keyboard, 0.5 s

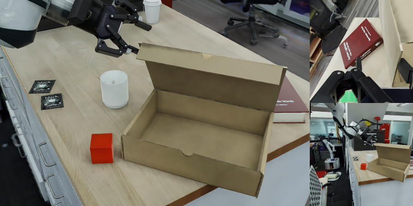R -28 340 732, 88 48 6, -30 64 -71, 61. Camera 590, 0 58 81, 100 0 0

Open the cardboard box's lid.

> d11 r4 w26 x1
